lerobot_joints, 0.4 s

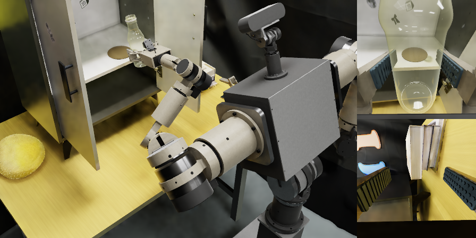R joints 110 -106 49 87 -83 -44 -19, 563 -233 119, 98 -2 -17, -17 0 -98, 76. L joints -155 -117 155 -98 37 97 -51, 689 112 400, 96 -12 -26, -11 -99 5, 60. Base. Camera -450 935 1248, 56 -51 -65, -67 -74 0
{"right_j1.pos": 110.0, "right_j2.pos": -106.2, "right_j3.pos": 48.6, "right_j4.pos": 87.3, "right_j5.pos": -83.4, "right_j6.pos": -44.2, "right_j7.pos": -19.2, "right_grip.pos": 100, "left_j1.pos": -155.3, "left_j2.pos": -116.6, "left_j3.pos": 154.5, "left_j4.pos": -97.9, "left_j5.pos": 37.1, "left_j6.pos": 96.9, "left_j7.pos": -51.1, "left_grip.pos": 80, "forward.pos": 0.0, "left.pos": 0.0, "turn_left.pos": 0.0}

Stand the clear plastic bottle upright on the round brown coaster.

{"right_j1.pos": 110.0, "right_j2.pos": -106.2, "right_j3.pos": 48.6, "right_j4.pos": 87.3, "right_j5.pos": -83.4, "right_j6.pos": -44.2, "right_j7.pos": -19.2, "right_grip.pos": 100, "left_j1.pos": -155.5, "left_j2.pos": -114.7, "left_j3.pos": 146.7, "left_j4.pos": -85.1, "left_j5.pos": 43.3, "left_j6.pos": 74.4, "left_j7.pos": -54.8, "left_grip.pos": 71, "forward.pos": 0.0, "left.pos": 0.0, "turn_left.pos": 0.0}
